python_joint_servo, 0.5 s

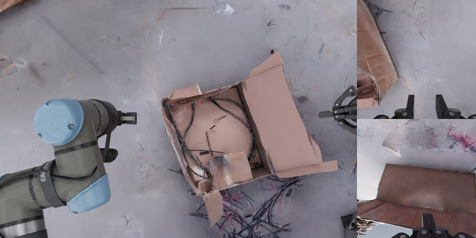R joints -90 -91 -137 -28 146 -266, 404 -291 181, 13 82 -56, -98 3 -18, 0. L joints -91 -97 -93 -78 86 196, 540 223 252, 0 -5 -100, 28 96 -5, 29. Camera 464 15 1062, 4 8 -100, -27 -96 -8
right.servo_j([-1.572, -1.586, -2.384, -0.488, 2.554, -4.638])
right.gripper.move(0.000)
left.servo_j([-1.584, -1.692, -1.629, -1.368, 1.494, 3.416])
left.gripper.move(0.029)

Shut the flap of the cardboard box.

right.servo_j([-1.528, -1.622, -2.416, -0.360, 2.541, -4.564])
left.gripper.move(0.030)
